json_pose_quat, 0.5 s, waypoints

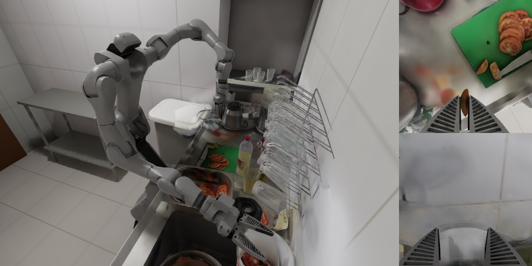R 750 -428 218, 96 -20 -19, -20 -98 1, 80. L 390 338 221, 0 0 -100, -49 -87 0, 13. Camera 656 -802 878, -28 77 -56, 94 34 0
{"right": {"position": [0.750, -0.428, 0.218], "rotation": [0.066, 0.768, -0.075, 0.633], "gripper": 0.080}, "left": {"position": [0.390, 0.338, 0.221], "rotation": [0.002, 0.967, -0.253, 0.000], "gripper": 0.013}}

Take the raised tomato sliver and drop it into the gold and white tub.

{"right": {"position": [0.698, -0.419, 0.216], "rotation": [0.066, 0.772, -0.077, 0.628]}, "left": {"rotation": [0.002, 0.968, -0.253, 0.001]}}
